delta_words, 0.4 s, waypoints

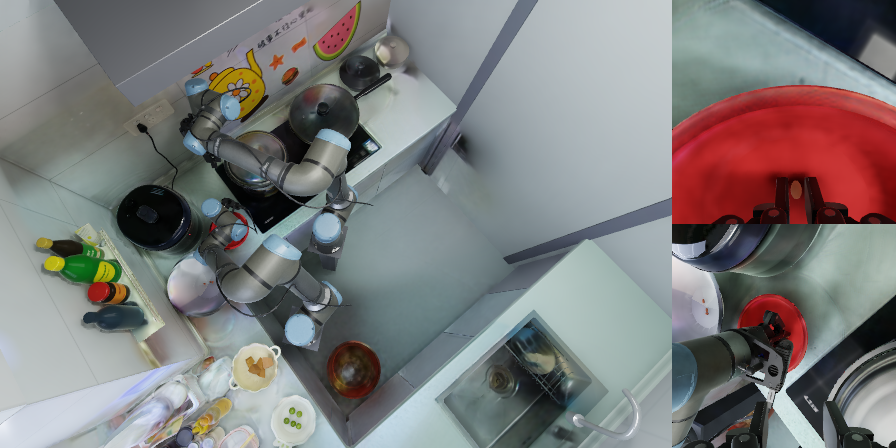R -478 1233 595, -5 88 -47, 10 47 87, 40. L -491 1558 409, 1 100 0, 93 -1 -37, 14. Camera 1582, 0 96 27, 100 0 0

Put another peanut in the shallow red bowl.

R right 0 tipaway 0 open 1 L right 21 up 119 near 94 tipaway 3 ccw 25 open 1
